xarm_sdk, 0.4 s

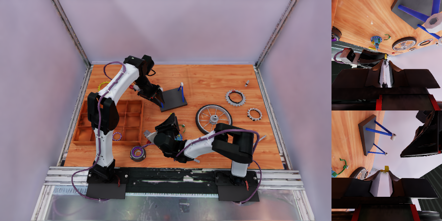R 258 -4 137, 98 11 -18, 13 36 92, 26. L 313 56 175, -16 -39 -90, 79 -60 12, 18. Camera -181 8 936, 51 3 -86, 2 -100 -2
right.set_servo_cartesian([257.8, -4.3, 136.9, 101.2, 19.5, 100.2])
right.set_gripper_position(252)
left.set_servo_cartesian([312.6, 56.5, 174.7, 172.5, 24.2, 49.5])
left.set_gripper_position(174)

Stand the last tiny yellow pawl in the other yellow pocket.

right.set_gripper_position(0)
left.set_servo_cartesian([297.9, 46.3, 160.9, 175.9, 27.3, 52.4])
left.set_gripper_position(162)
